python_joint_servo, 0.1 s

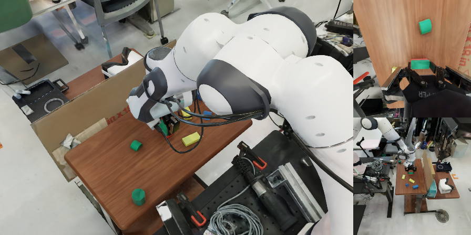R joints 16 44 -15 -111 21 152 77, 605 9 30, 0 1 -100, 100 0 0, 66. Camera 52 404 972, 47 -38 -79, -63 -77 0
arm.servo_j([0.280, 0.769, -0.254, -1.930, 0.360, 2.660, 1.344])
arm.gripper.move(0.066)

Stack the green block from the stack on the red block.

arm.servo_j([0.291, 0.724, -0.269, -1.963, 0.348, 2.639, 1.344])
arm.gripper.move(0.088)
